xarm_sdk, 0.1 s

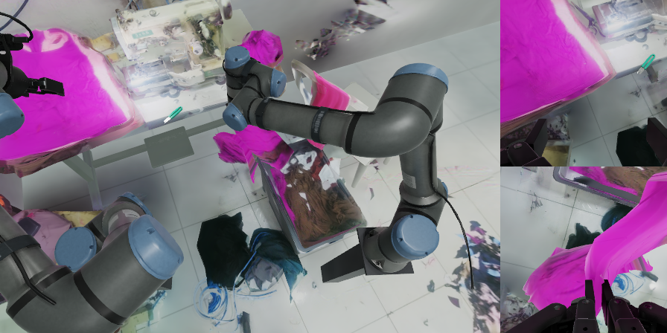R 457 14 111, -13 -1 -99, -79 -61 11, 9. L 371 526 424, 48 0 -88, 0 -100 0, 88. Camera -173 7 1049, 44 -2 -90, -4 -100 1
right.set_servo_cartesian([457.0, 13.7, 111.3, 173.8, 4.1, -52.6])
right.set_gripper_position(87)
left.set_servo_cartesian([371.1, 525.8, 424.4, 179.9, -28.7, -0.2])
left.set_gripper_position(849)

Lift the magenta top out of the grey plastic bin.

right.set_servo_cartesian([433.8, 57.0, 189.2, 175.2, 2.4, -34.6])
right.set_gripper_position(2)
left.set_gripper_position(850)
